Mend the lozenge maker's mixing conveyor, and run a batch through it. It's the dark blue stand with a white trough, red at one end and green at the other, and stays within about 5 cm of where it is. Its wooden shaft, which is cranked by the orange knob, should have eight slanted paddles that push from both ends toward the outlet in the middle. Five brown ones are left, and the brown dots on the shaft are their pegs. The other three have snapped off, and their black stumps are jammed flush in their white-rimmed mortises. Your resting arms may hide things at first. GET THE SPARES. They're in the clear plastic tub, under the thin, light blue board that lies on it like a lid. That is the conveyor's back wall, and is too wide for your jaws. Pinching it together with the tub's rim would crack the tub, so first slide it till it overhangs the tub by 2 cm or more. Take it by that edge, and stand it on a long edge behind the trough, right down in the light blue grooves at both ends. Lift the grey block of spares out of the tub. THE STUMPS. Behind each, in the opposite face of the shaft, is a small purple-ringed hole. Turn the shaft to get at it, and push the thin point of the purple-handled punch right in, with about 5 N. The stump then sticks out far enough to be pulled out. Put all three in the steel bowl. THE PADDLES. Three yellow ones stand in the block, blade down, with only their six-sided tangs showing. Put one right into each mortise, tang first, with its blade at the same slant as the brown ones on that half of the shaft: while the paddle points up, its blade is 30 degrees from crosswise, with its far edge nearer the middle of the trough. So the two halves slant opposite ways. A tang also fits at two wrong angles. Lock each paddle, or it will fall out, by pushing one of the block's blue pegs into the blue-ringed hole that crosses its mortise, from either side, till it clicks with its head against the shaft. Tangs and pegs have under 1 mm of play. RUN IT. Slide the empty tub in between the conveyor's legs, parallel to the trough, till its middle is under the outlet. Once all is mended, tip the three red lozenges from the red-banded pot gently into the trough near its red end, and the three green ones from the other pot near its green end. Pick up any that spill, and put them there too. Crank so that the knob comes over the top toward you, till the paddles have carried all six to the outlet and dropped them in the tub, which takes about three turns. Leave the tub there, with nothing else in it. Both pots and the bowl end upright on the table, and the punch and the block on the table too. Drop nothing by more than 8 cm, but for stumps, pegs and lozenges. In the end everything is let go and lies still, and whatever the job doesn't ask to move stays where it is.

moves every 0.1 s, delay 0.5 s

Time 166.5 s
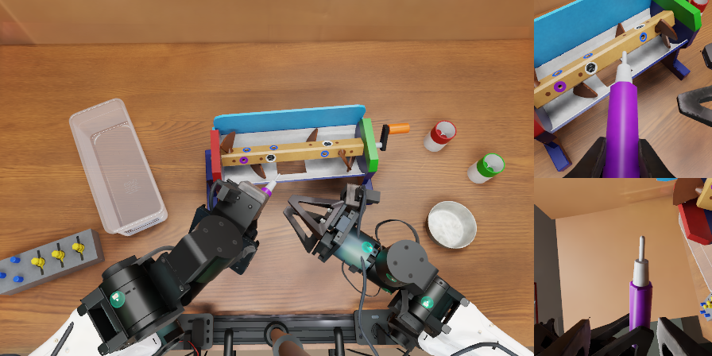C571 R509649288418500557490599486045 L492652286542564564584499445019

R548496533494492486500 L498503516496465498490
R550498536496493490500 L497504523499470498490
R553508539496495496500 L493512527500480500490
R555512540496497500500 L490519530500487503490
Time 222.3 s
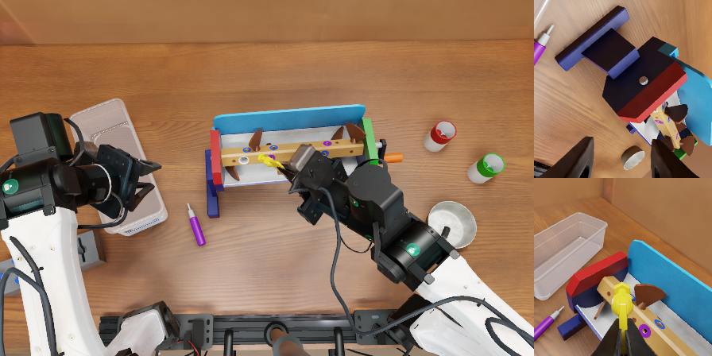C571 R503653306429537559561492579003 L445658303540583540533446578036

R494511484493549516498 L410520469490521522500
R494512478497553516498 L411518467490524520500
R496509486501551516498 L415520464488525518496
R497504498506546518498 L417520463487526517500
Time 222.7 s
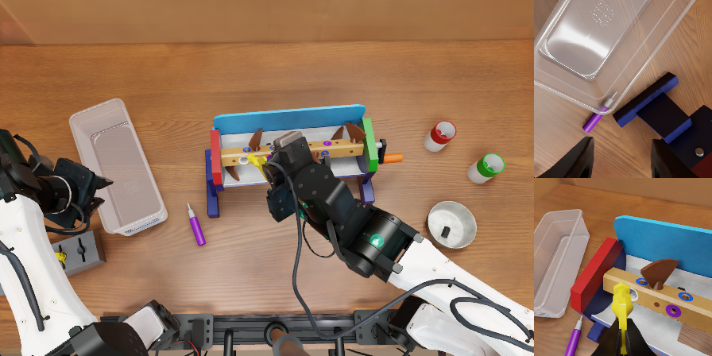C571 R495659306447553567584524548003 L416671297519593532542463583036

R505507519508536516498 L418519462486525516500
R509516531508526512498 L418519461485525515500
R505512536507515508498 L436524467487522512500
R502510536506508503498 L453529474488519508500
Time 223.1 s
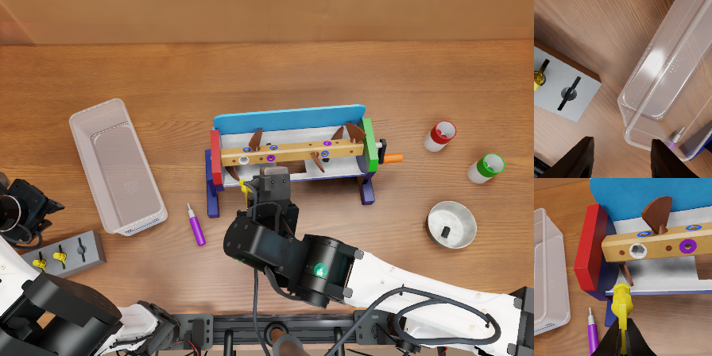C571 R489667294475560576595530508003 L390680287510597520560477577035

R505511524504504497498 L476534482491513504500
R509513513502502492498 L488539486493507502500
R510513506501501492498 L497528486494503500500
R510512506501501493498 L501518485494500498500
